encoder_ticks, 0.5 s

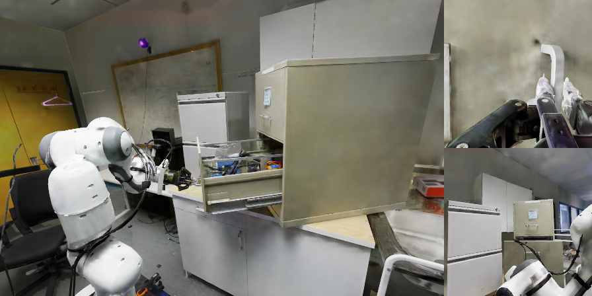R joints 5 -2 35 -133 -73 93 38, 501 86 220, 49 -83 -25, -18 18 -97, 12. Camera -153 -537 639, 80 54 -26, 54 -84 -6
2100,2026,2442,536,1218,3112,2479,12

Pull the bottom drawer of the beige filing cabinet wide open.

2118,2006,2459,514,1236,3104,2500,5
